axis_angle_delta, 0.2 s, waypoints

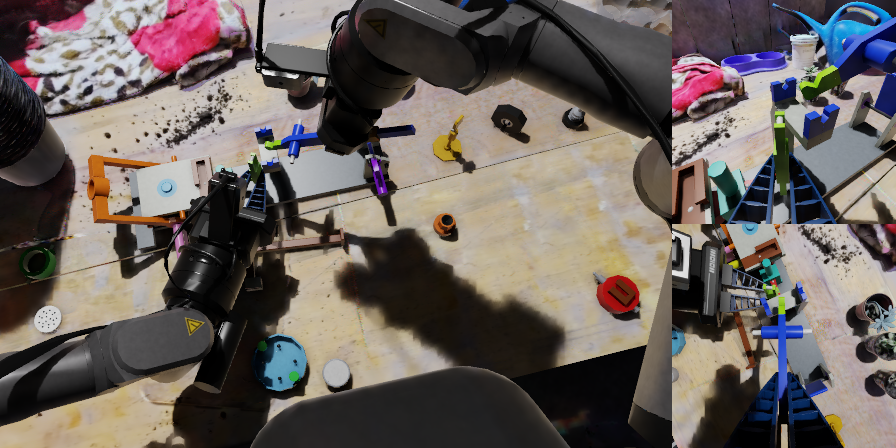R 467 -70 198, 8 28 -96, 93 -36 -2, 8. L 484 42 78, 86 -44 -26, -46 -89 0, 12. Camera 144 -7 841, 30 -6 -95, -21 -98 0

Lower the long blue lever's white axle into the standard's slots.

right position: 0.2 1.1 -1.1; rotation: -0.71 -0.65 -0.28 1.9; gripper: 0.0
left position: 0.0 0.0 0.0; rotation: -0.57 0.08 0.82 0.2; gripper: 0.0
